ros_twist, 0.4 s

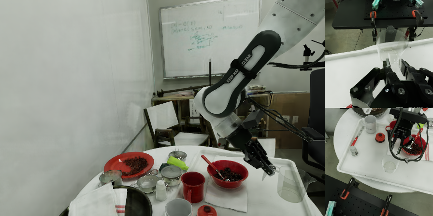R 409 -65 159, -70 0 -71, 3 100 -3, 24. Camera 383 560 520, 55 -80 -24, -83 -55 -7

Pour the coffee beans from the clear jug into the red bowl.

twist: {linear: {x: -0.042, y: -0.013, z: -0.077}, angular: {x: 0.01, y: 0.13, z: -0.19}}
gripper: {position: 0.000}
